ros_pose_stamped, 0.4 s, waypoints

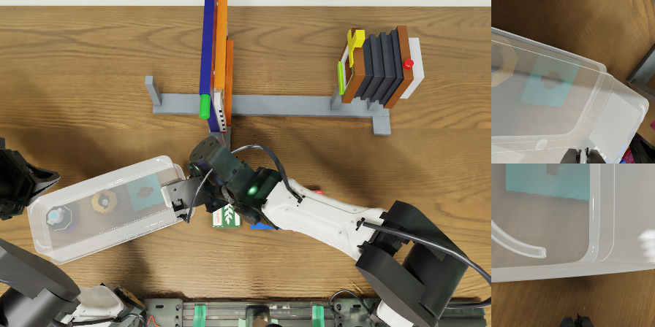R 267 133 92, 32 58 -75, 79 27 55, 0. L 239 373 184, 38 -48 -79, 62 -51 60, 0. Camera 22 31 890, 33 -1 -94, 0 -100 1
right_pose: {position: {x: 0.2674, y: 0.1331, z: 0.0917}, orientation: {x: -0.488, y: -0.798, z: -0.353, w: 0.015}}
right_gripper: {position: 0.0000}
left_pose: {position: {x: 0.2390, y: 0.3726, z: 0.1836}, orientation: {x: 0.864, y: 0.386, z: 0.081, w: 0.313}}
left_gripper: {position: 0.0000}

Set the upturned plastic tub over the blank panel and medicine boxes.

right_pose: {position: {x: 0.2673, y: 0.1331, z: 0.0919}, orientation: {x: -0.488, y: -0.798, z: -0.353, w: 0.015}}
left_pose: {position: {x: 0.1978, y: 0.4207, z: 0.1924}, orientation: {x: 0.713, y: 0.609, z: 0.091, w: 0.335}}
